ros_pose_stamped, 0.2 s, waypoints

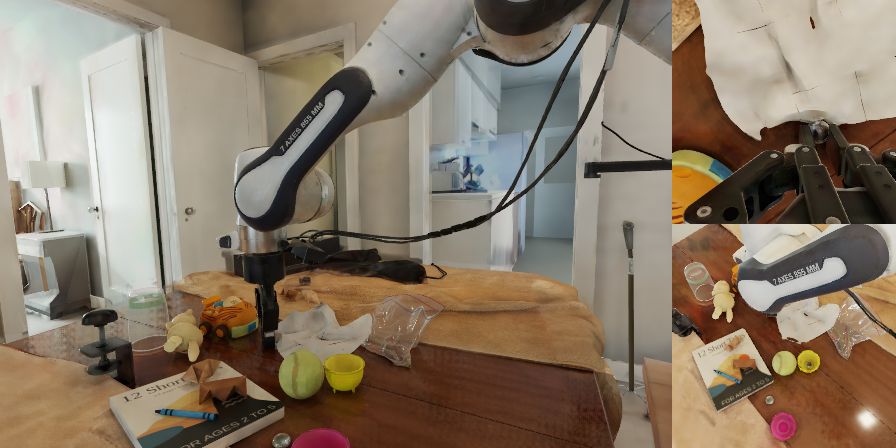R 693 117 13, 0 0 -100, -82 57 0, 17. Camera 200 554 297, 60 -80 -11, -80 -60 -3
pose: {position: {x: 0.6925, y: 0.1169, z: 0.0128}, orientation: {x: 0.464, y: -0.886, z: 0.000, w: 0.001}}
gripper: {position: 0.0174}

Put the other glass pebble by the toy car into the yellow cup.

pose: {position: {x: 0.6962, y: 0.1212, z: 0.0191}, orientation: {x: 0.463, y: -0.887, z: 0.001, w: 0.003}}
gripper: {position: 0.0000}
